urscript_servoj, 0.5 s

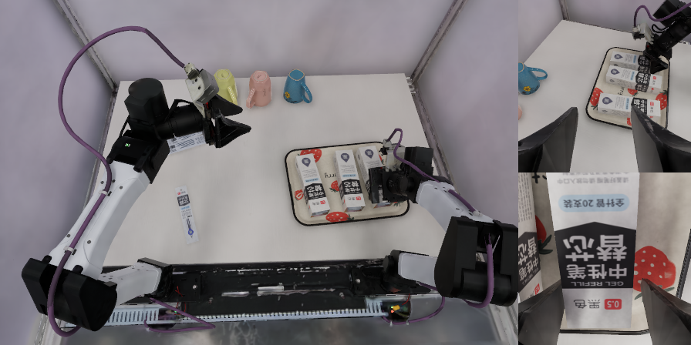R joints -11 74 31 -20 -8 -14, 247 -335 33, 47 5 -88, 9 -100 -1, 72. L joints -18 71 67 -5 52 7, 299 72 362, 33 -94 -10, -94 -33 1, 50. Camera -115 39 907, 46 0 -89, -3 -100 -1
servoj([-0.2003, 1.2916, 0.5452, -0.3495, -0.1376, -0.2410]) # right
rq_move(32) # right
servoj([-0.3099, 1.2365, 1.1706, -0.0955, 0.9108, 0.1305]) # left
rq_move(102) # left

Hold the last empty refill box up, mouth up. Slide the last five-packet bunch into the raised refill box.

servoj([-0.2020, 1.2931, 0.5475, -0.3371, -0.1355, -0.2349]) # right
rq_move(29) # right
